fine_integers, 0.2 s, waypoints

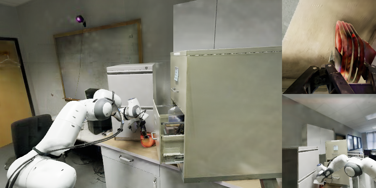R 786 50 110, 20 -23 -95, 82 57 3, 44. Camera -177 -554 752, 81 53 -24, 54 -84 -5
78631,4952,11010,13286,25236,-1653,4408

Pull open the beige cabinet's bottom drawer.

78663,4899,11219,13260,25220,-1672,4408
